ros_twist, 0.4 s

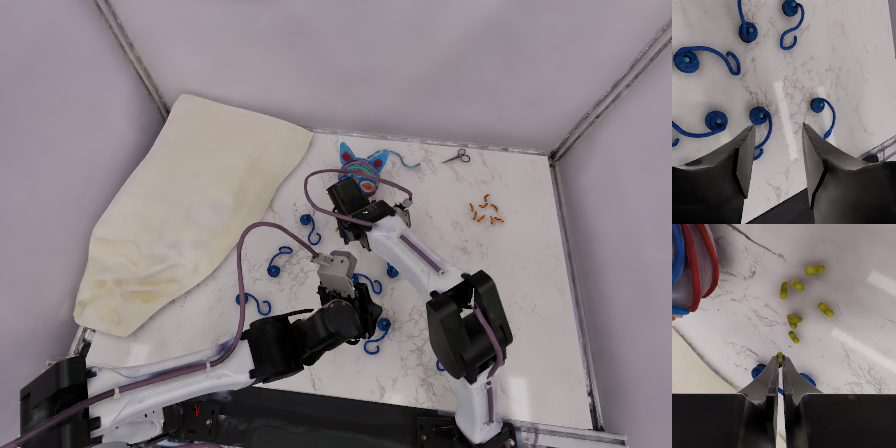R 448 -38 61, 50 -6 -86, -84 -25 -47, 3. L 222 -86 160, 66 -53 -53, -24 -82 51, 39. Camera 54 -30 864, 44 2 -90, 6 -100 1

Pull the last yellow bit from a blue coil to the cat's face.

right_twist: {linear: {x: 0.016, y: 0.019, z: -0.055}, angular: {x: -0.04, y: -0.07, z: 0.04}}
right_gripper: {position: 0.000}
left_twist: {linear: {x: 0.034, y: 0.066, z: 0.024}, angular: {x: 0.01, y: -0.02, z: 0.09}}
left_gripper: {position: 0.039}
